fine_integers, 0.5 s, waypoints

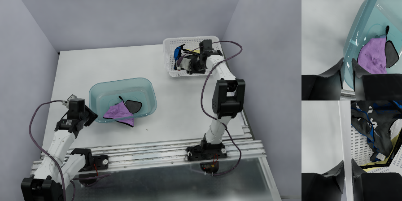R 441 -312 123, 37 27 -89, 93 -5 38, 12. L 223 262 102, 62 1 -79, 52 -75 40, 15. Camera -182 -17 993, 46 -2 -89, -9 -100 -2
44097,-31200,12348,21027,21087,7153,1173,22333,26175,10186,26012,9783,9023,1517

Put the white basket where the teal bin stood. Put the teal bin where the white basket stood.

43559,-36231,11461,21117,21578,7804,0,24591,31904,9461,25564,10337,8631,0
